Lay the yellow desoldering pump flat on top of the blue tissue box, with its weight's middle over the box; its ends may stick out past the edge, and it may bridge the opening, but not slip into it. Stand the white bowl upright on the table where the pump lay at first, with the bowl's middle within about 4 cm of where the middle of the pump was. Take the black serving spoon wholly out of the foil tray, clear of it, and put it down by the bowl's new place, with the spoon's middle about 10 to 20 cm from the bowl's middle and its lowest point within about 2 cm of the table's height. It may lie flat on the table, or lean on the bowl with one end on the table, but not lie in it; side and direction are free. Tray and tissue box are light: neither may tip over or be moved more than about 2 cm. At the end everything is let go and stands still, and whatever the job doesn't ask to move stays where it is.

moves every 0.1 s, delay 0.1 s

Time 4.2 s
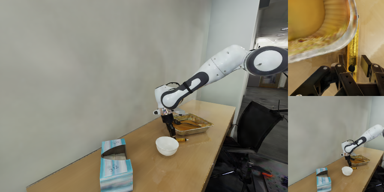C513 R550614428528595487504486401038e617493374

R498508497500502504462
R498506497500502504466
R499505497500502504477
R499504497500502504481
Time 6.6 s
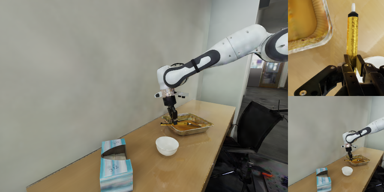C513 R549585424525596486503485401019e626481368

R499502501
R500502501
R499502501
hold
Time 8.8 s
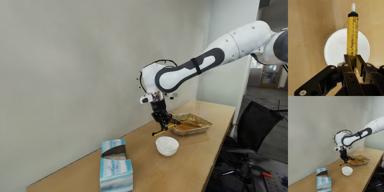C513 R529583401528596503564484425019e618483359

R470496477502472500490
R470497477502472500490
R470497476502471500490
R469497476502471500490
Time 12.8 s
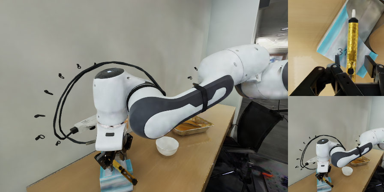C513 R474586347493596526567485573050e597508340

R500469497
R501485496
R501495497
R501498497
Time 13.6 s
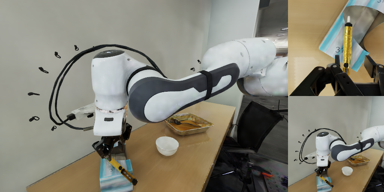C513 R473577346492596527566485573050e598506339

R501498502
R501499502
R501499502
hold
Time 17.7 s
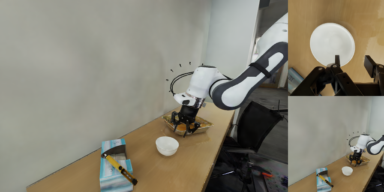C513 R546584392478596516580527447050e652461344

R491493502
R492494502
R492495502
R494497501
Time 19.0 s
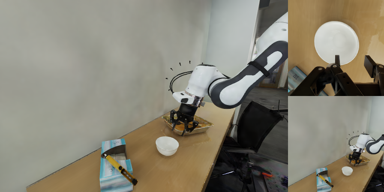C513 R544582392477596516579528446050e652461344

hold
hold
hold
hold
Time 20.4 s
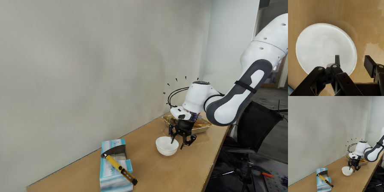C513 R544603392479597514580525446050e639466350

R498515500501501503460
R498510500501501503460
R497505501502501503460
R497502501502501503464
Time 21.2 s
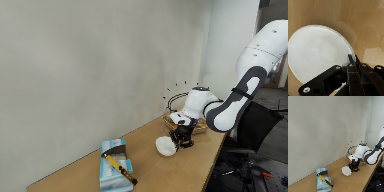C513 R544608392479597514580525446005e635468351

R498490500501501503495
R500480500
R502466500
R502452500
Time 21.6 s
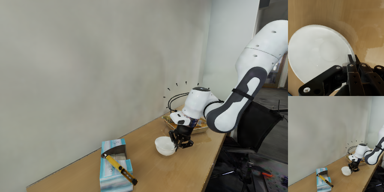C513 R543607392478596515579527446005e635468351

R504456499
R506465498
R507478497
R508488496
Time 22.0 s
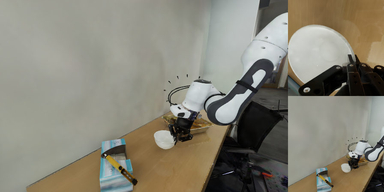C513 R541598393476596517579530446005e640466349

R508492495
R507492495
R506491496
R504492497
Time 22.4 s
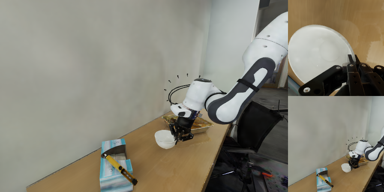C513 R542597393477596516579528445005e641465349

R503494499
R502497499
hold
R499502500
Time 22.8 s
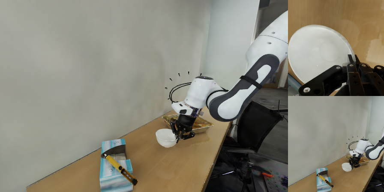C513 R544595392477596516579528445005e644464348

R498503501
R498502501
R498502501
R498502501
R498502501
R498502501
R498502501
R503500509500502500495
R508498518500504500495
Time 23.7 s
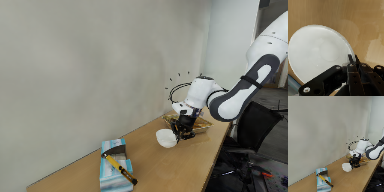C513 R544595392477596515579528445005e644464348

R514497528500507500495
R520496535500509500495
R523498538501510500495
R525500538501510500495
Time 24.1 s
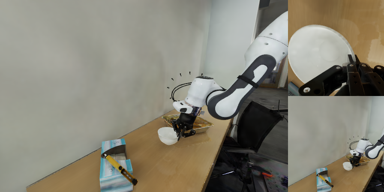C513 R548596399478596517575528440005e644464349

R523508534501509500495
R522515530500508500495
R515523521500505500495
R508529513501503501495
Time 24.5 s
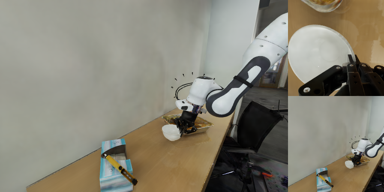C513 R555598409481596518570526434005e645464352

R502528507
R499525503
R498518503
R497512503
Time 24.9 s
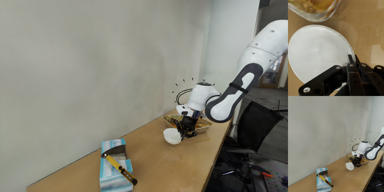C513 R557606411482597518569526433005e641467355

R497506504
R497503504
R498503503
R498503503
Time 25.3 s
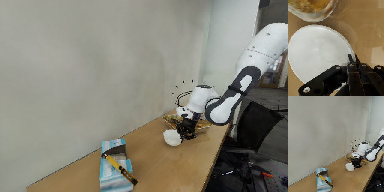C513 R557608411481597518569526433005e639468356

R498504503501500502540
R498504503501500501540
R499503503501500501538
R499502502501500501528
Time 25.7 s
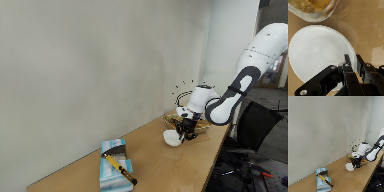C513 R556608411481596518569527433022e639468356

R499485502501500501518
R500467502501500501509
R500444502501500501517
R503427500500500499517
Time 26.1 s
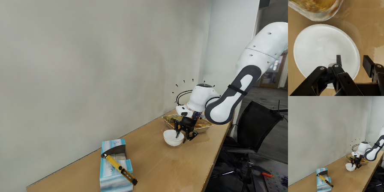C513 R555604412479596519569528433047e641467355

R506439498500500499513
R507460495
R508483493
R508499493
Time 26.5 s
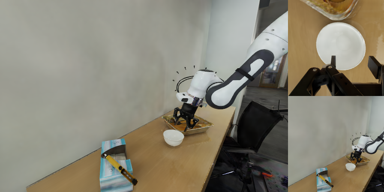C513 R554587414478595521568530433062e650462349

R508505493498500497500
R507504493498500497500
R505502495
R502500496
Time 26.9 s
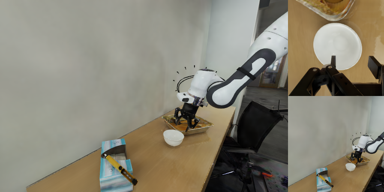C513 R556588413480596520569528433062e651462349

R501499498
R501498499
R500498499
R500498500
R500498500
hold
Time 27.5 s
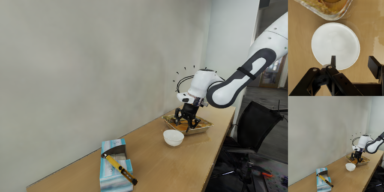C513 R556588412480596519569527433062e651462349

hold
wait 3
R501501506500503500500e498501502
R503501524498510500500e493504509
R507503551496521499500e485509520
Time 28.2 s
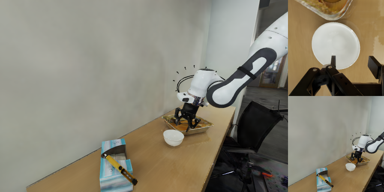C513 R556587412480596519568527432062e651462349

R512505583493534497500e477516534
R518509610491544496500e469524550
R524515626489551496500e465533564
R532522631487555497500e467541574
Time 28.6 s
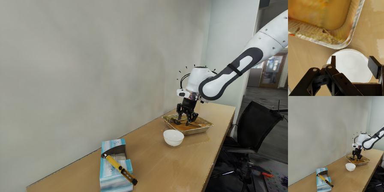C513 R564586432488598517545521413062e649464355

R520522596491541498500e473535560
R525525591490541498500e480539562
R531525585490542499500e487541561
R539523585489543499500e494543561
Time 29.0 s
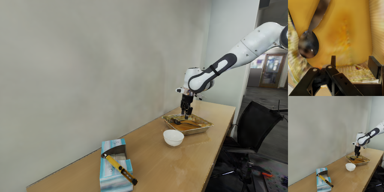C513 R577590461497599510502510401062e645471371

R541521579491539499500e499542557
R530519560493529499500e500535546
R512516538496518500500e498527531
R497513520498510500500
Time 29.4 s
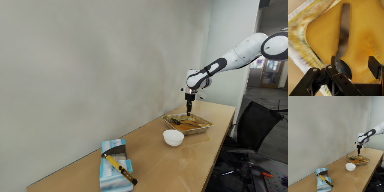C513 R591593480500600501469501405062e645479383

R491510510499506500500
R492508507500505500500
R495507507500504499500
R498507508500504499500
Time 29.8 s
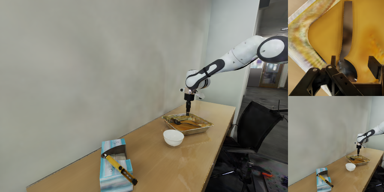C513 R590594482499600500465500406062e645481385

R499507508
R500506507
R501504505
R502501503
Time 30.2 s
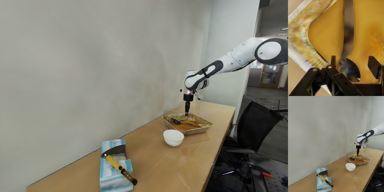C513 R589596484500600500462500408062e644483387

R503499501
R503498500
R503498499
R502498498
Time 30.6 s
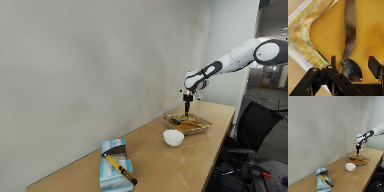C513 R589596485500600500462500408062e644484388

R501499498
R501499498
R501499498
R501499498
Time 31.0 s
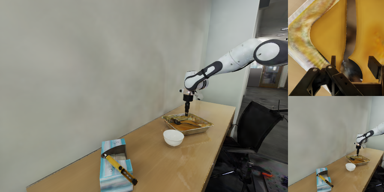C513 R589596485500600500462500407062e644484388

R501499498
R503508495
R505517493
R507530491
R507539492
R504543496
R501543500
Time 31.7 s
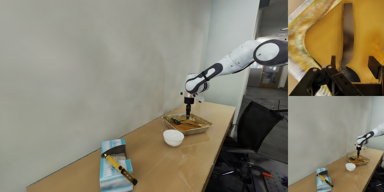C513 R592603481501600498462499408062e644485388

R498537503
R497530505503500502500
R497522506503500502500
R497516506503500502500
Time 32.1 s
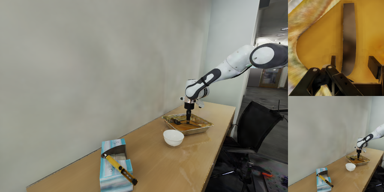C513 R592612480502600498462499408062e643487390

R498511505502500501460
R498509505502500501460
R498507505503500501460
R498507505503500501460
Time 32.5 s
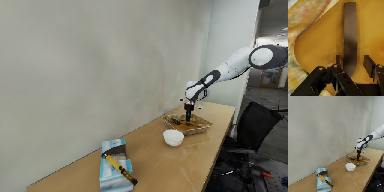C513 R592614480501600498462499408043e642488391

R497507505503500502462
R497507505502500502473
R498507504502500501476
R499507503501500501476
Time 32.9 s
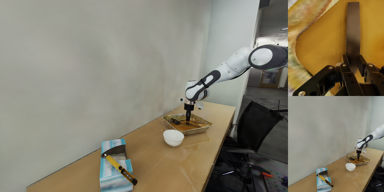C513 R592614481501600499462500408024e642488391

R499490500501500501476
R500473498
R499450496
R499428494
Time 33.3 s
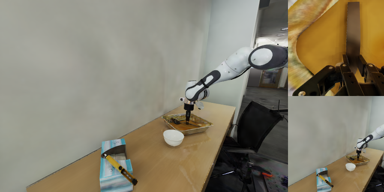C513 R591613482500600501462501408024e643488390

R500412490
R502428488
R503428487497500498490
R503452488497500498490
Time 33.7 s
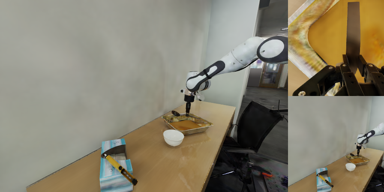C513 R590594483499600503462502408024e645481385

R503469490497500498490
R502482492497500498490
R502488492497500498490
R502489493497500498490
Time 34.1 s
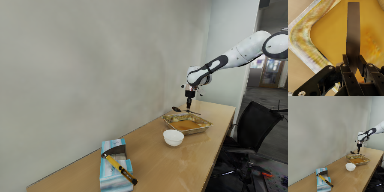C513 R590587482499600503462502408024e647478382

R501489493
R501489495
R500490497
R500493498
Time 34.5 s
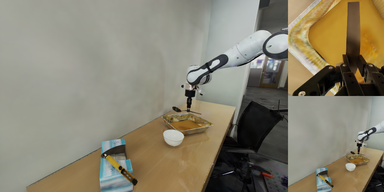C513 R591586480500600500462500407024e647478382

R501497499
hold
R502502501
R501502501
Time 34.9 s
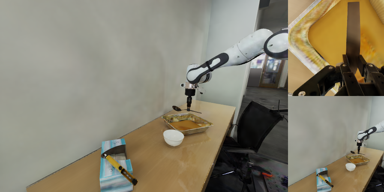C513 R590584480500600500462500407024e647477381

R501502501
R500502500
R500502500
R500502500
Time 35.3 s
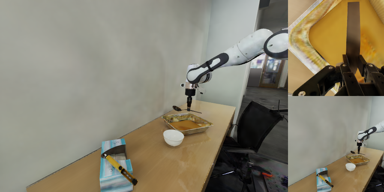C513 R591584480501600500462500408024e647477381

R500502500
R500502500
R499498490500496500490
R498494480500491500490
R497488467500486501490
R497482457501481501490
R498478451501479501490
R499477448502478501490
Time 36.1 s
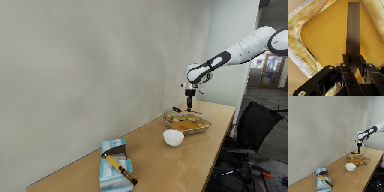C513 R589583472501600499473499404024e648474377

R499479447502478501490
R500482447502478501490
R500485448502478502490
R500486449503478502490
